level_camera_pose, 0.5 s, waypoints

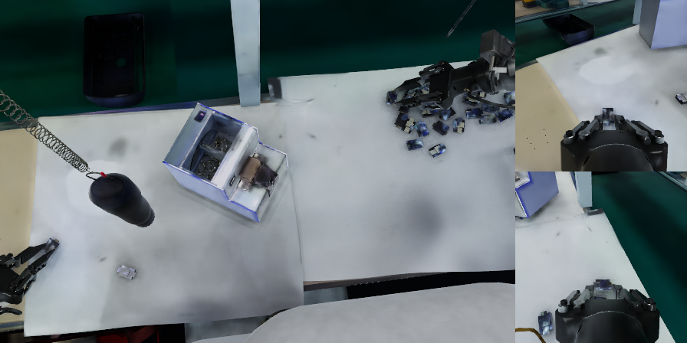R 286 856 415, -65 75 12, 18 0 98, 30. L -396 865 106, 41 65 64, 84 0 -53, 18. Camera 879, 0 96 29, 100 0 0
R572714354435575512518500598030 L401716276541565564584500447018

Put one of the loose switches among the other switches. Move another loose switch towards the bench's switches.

R572716355434574513519500598043 L401716276541565564584500446001
